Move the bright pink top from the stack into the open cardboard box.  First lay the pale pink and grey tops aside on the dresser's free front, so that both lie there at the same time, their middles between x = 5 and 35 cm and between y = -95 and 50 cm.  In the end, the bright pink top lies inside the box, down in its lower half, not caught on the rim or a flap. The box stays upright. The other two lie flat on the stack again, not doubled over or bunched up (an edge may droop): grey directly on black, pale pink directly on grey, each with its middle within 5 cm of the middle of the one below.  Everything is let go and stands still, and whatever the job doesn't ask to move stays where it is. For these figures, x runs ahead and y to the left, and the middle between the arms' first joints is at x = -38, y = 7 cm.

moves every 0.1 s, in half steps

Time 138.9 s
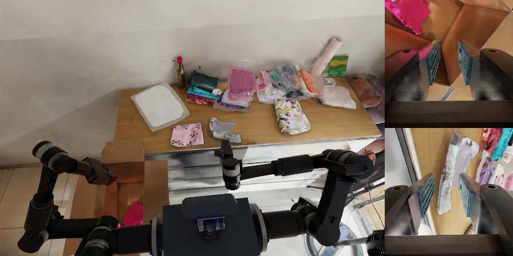C557 R536744376504560580503420560031 L403730328506596526444482581023

L513404466531506486500
L513406462531508486500
L512408458531510486500
L508448473518506492500
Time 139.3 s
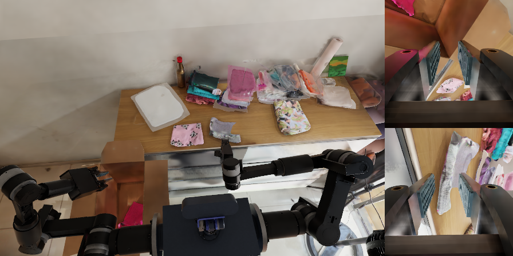C557 R536744376504560580503420560031 L406712320517588545446470579023

L503486493505502498500
hold
hold
R500506511
R502512518
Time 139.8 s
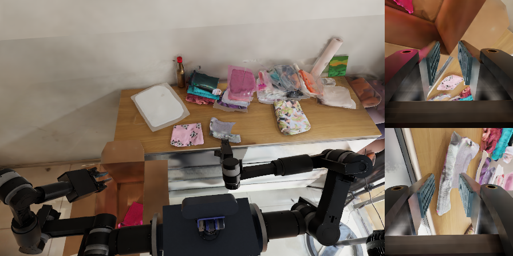C557 R535745377504560580503420560031 L406711320518587546446470579023

R501514520
R502514518
R500512515
R501510513
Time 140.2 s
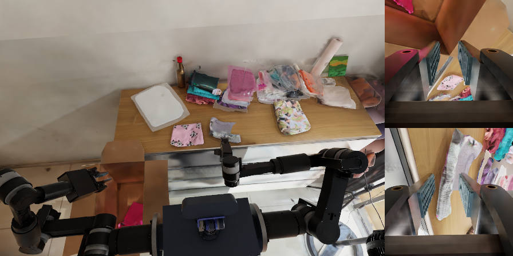C557 R536748380504560580502420560031 L406711320518587546446470579023

R500508511
R501508509
R501508509
R501508509500498500500
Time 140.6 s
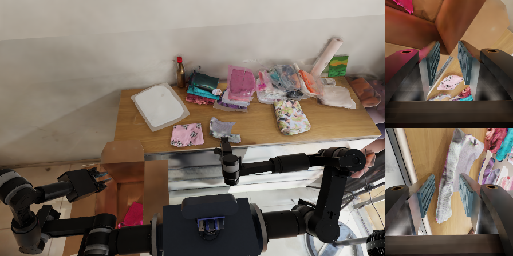C557 R536749382504560580502420560031 L406711320518587546446470579023

R501508509
R502508507
R500506506
R500506506
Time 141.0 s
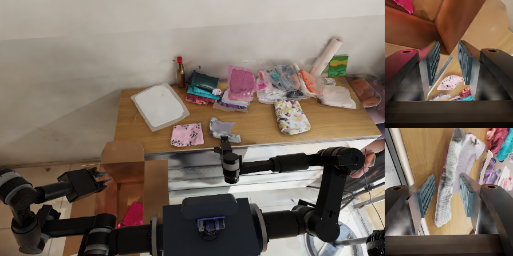C557 R536751384503560580502420560031 L406711320518587546446470579023

R500506506
R500504504
R500504504
R500504504
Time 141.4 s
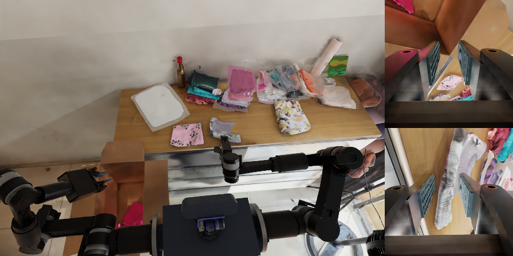C557 R536752385503560580502420560031 L406711320518587546446470579023

R501504503
R501502503
R500502504
R500504504
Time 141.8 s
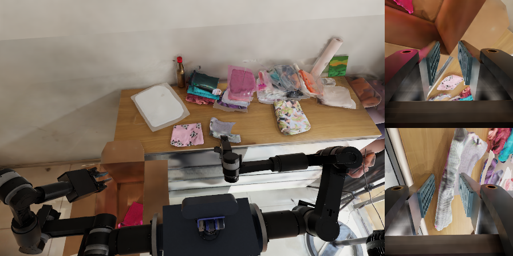C557 R536752385503560580502420560031 L406711320518587546446470579023

R500504504
R500504504
R500502504
R501502503
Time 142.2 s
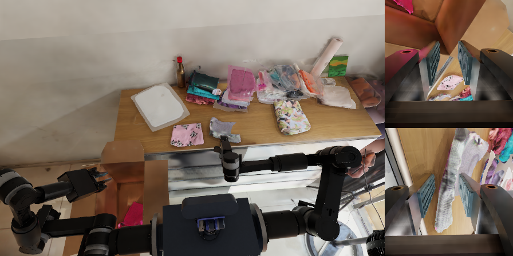C557 R536753386503560580502420560031 L406711320518587546446470579023

R501504503
hold
hold
hold
hold
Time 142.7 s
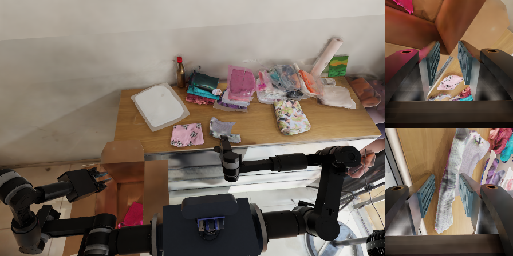C557 R536753386503560580502420560031 L406711320518587546446470579023

R499500502501500498468
R500500500501500498468
R500500500500500500478
R500500500500500500491
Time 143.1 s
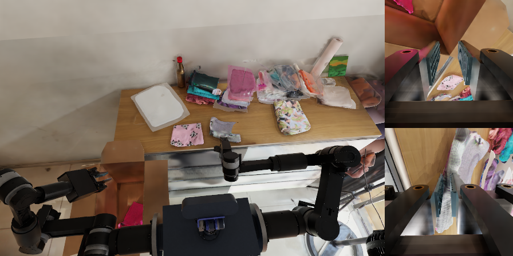C557 R536753387503560580502420559009 L406711320518587546446470579023

R500500500500500500491
R500500500500500500491
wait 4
R498460506
R496420511
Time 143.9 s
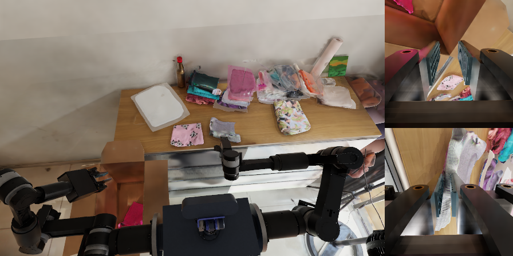C557 R536749387504560580501420560009 L406711320518587546446470579023

R493400519504500501491
R492402520
R492404525
R490406526504500501491
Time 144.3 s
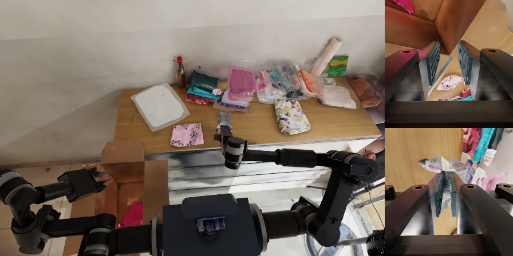C557 R535729392503559580502419559009 L406711320518587546446470579023

R488406532
R487410534502496501491
R486410535
R486410535502498501491
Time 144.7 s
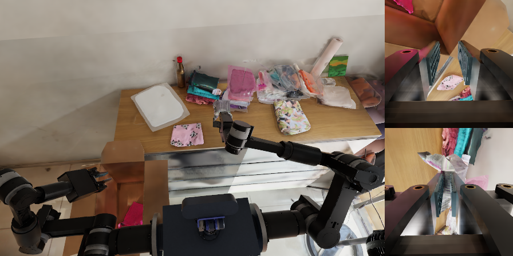C557 R532710399501558581501419558009 L406711320518587546446470579023

R490448520
R496486505
hold
hold
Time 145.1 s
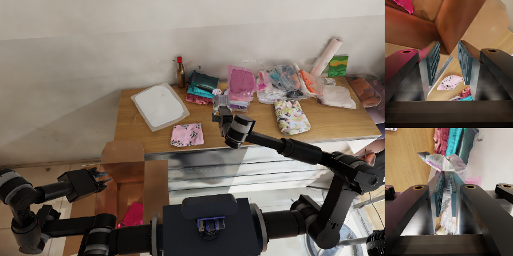C557 R531705401501558582501418558009 L406711320518587546446470579023

hold
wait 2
R498498506
R490494515
R478490530500498504491
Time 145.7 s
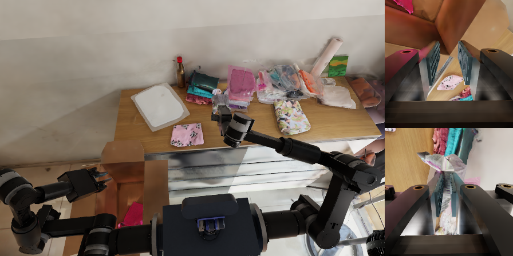C557 R529705403500558582501418558009 L406711320518587546446470579023

R467486545
R460482557498500506491
R454482568498500506491
R453484576500498506491
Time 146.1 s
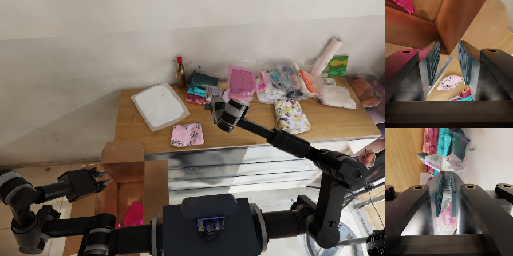C557 R521701416497558581504419558009 L406711320518587546446470579023

R456490579
R461494582500502504491
R465498583
R470504581500502504491
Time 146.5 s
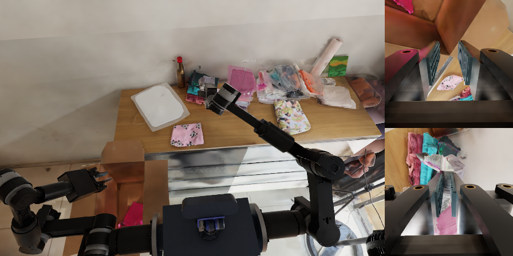C557 R514699433496558582507419558009 L406711320518587546446470579023

R478508573
R487512566501502503491
R494516560502504501491
R497516551
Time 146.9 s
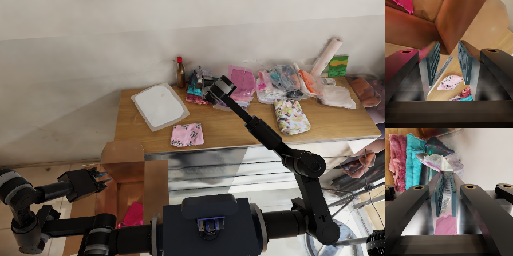C557 R512701447497557582509418557009 L406711320518587546446470579023

R498516538500502500491
R501512526502502501492
R501508513
R500504504
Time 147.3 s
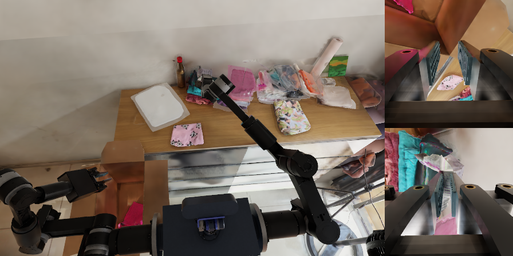C557 R512703452498556583509418556009 L406711320518587546446470579023

hold
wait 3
R503508510
R503516519503502499492
R505520521
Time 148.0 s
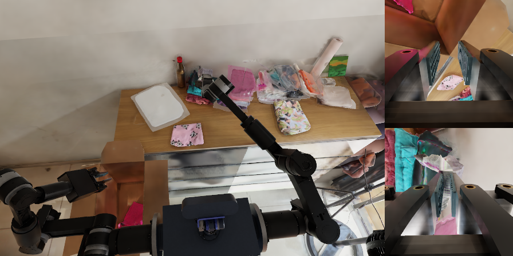C557 R512705454499555583509417555009 L406711320518587546446470579023

R503520520
R503518520502500501492
R503520520504500500492
R503514514
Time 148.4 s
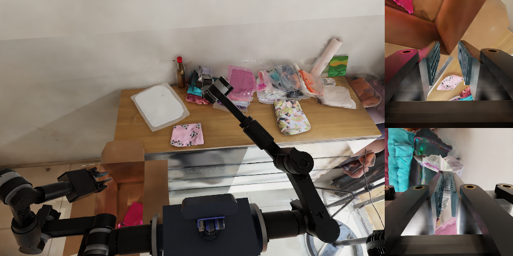C557 R513710458499554584509416554009 L406711320518587546446470579023

R503516514
R500522515
R502522518502500501492
R500522517
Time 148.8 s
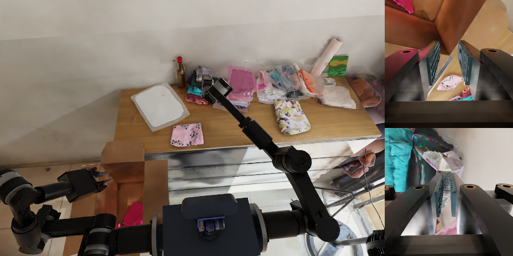C557 R513713462499553585509415553008 L406711320518587546446470579023

R502522516503500499492
R501520513
R501518513502500501492
R495516502
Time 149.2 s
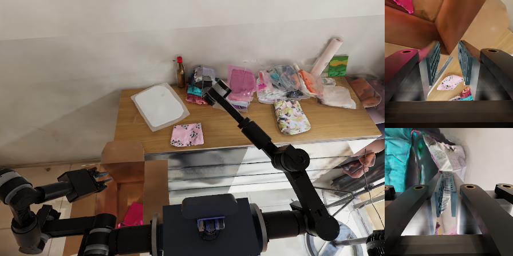C557 R513717464499551586509415551008 L406711320518587546446470579023

R494516498498500499492
R493514495
R491514494496500500492
R495510496
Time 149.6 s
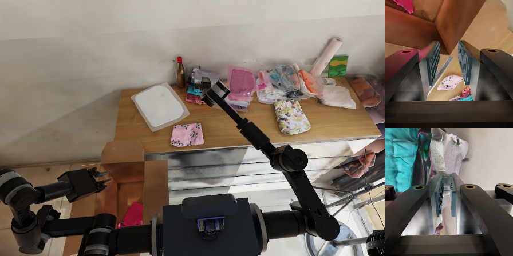C557 R512719464499553585509415553008 L406711320518587546446470579023

R493510495
R495510496
R495508496498500499492
R496506499
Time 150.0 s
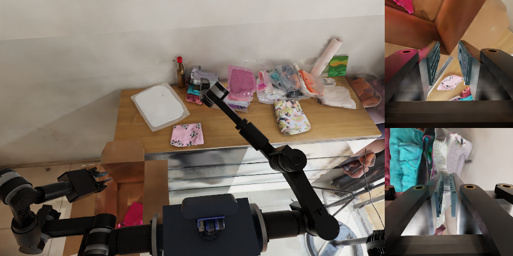C557 R511721463499553585509416553008 L406711320518587546446470579023

R496506499
R497506497497500501492
R497506497
R496506499
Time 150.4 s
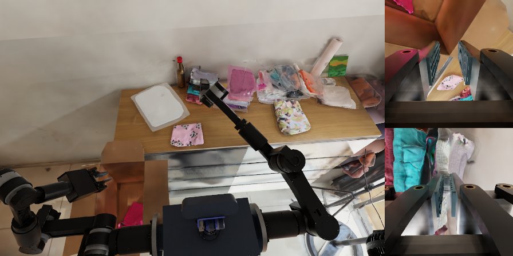C557 R510722463498554584509416554008 L406711320518587546446470579023

R496506499
R497504497
R499504497498500499492
R498504499
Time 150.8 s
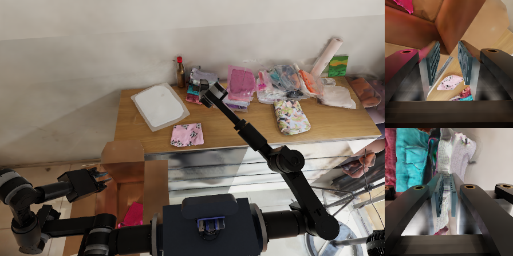C557 R510723463499555584509417554008 L406711320518587546446470579023

R496504499
R497506497
R497506497
R498504499498500499492
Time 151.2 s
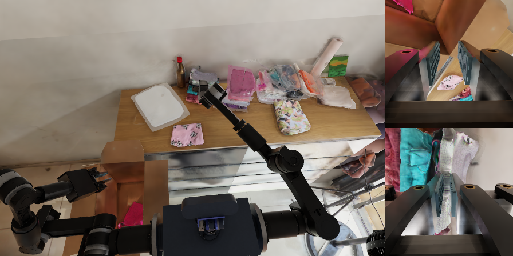C557 R509724462499555583509417555008 L406711320518587546446470579023

R498504499
R497504497
R498502499
hold
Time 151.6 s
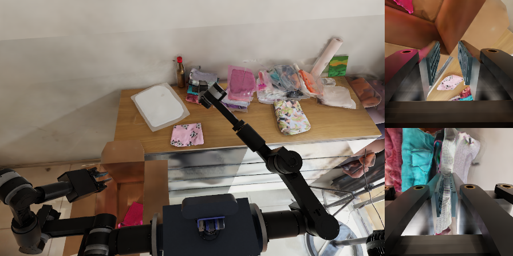C557 R509724462499556583509417555008 L406711320518587546446470579023

hold
hold
hold
R500500500500500500526
R500500500500500500526
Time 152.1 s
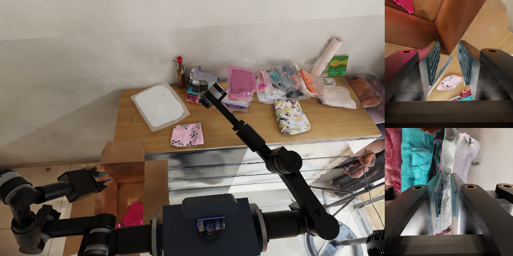C557 R509724462499556583509417555017 L406711320518587546446470579023

R502500501498500499523
R500500500500500500508
hold
hold
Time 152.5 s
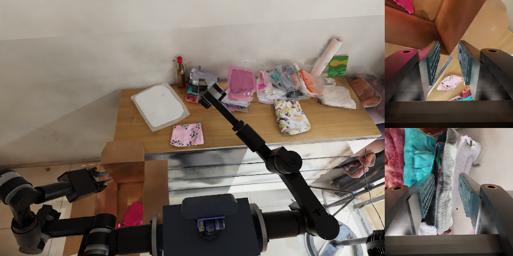C557 R508724461498556583509417556031 L406711320518587546446470579023

hold
hold
hold
R501472475
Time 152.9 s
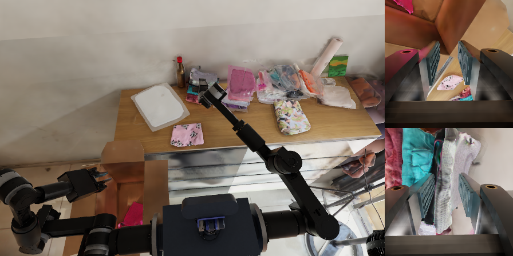C557 R509724461499556583509418556031 L406711320518587546446470579023

R502446451
R503424454
R503420460
R500452478
